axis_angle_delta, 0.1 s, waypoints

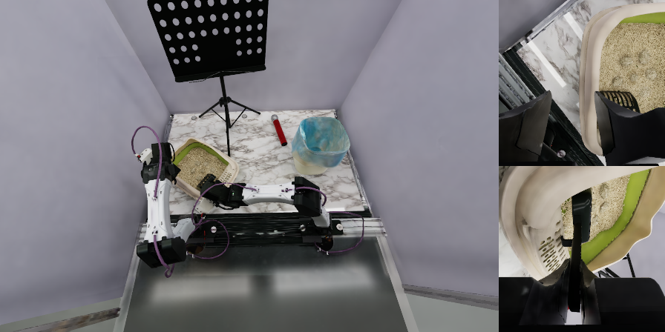R 181 200 143, 43 55 -71, 42 58 70, 12. L 194 402 213, 35 54 -77, 83 -55 -1, 57. Camera -156 27 961, 47 1 -88, -2 -100 -2

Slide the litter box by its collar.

right position: 0.0 -0.3 -0.2; rotation: -0.83 0.41 -0.38 1.5; gripper: 0.0
left position: -0.1 0.0 0.0; rotation: -0.01 0.98 0.19 0.1; gripper: 5.7
